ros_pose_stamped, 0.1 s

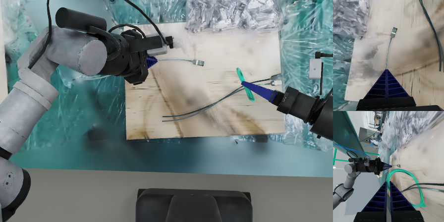R 390 -129 83, 46 87 -17, 11 -25 -96, 9. L 453 90 15, 9 -49 -86, -98 -19 0, 2. Camera 303 -9 856, 3 8 -100, 2 -100 -8
right_pose: {position: {x: 0.3902, y: -0.1288, z: 0.0830}, orientation: {x: -0.759, y: 0.102, z: -0.222, w: 0.603}}
right_gripper: {position: 0.0093}
left_pose: {position: {x: 0.4534, y: 0.0898, z: 0.0154}, orientation: {x: 0.744, y: -0.616, z: 0.199, w: 0.167}}
left_gripper: {position: 0.0021}

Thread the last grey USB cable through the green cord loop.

right_pose: {position: {x: 0.3902, y: -0.1287, z: 0.0830}, orientation: {x: -0.760, y: 0.101, z: -0.222, w: 0.603}}
right_gripper: {position: 0.0000}
left_pose: {position: {x: 0.4504, y: 0.0888, z: 0.0178}, orientation: {x: 0.747, y: -0.612, z: 0.200, w: 0.167}}
left_gripper: {position: 0.0000}
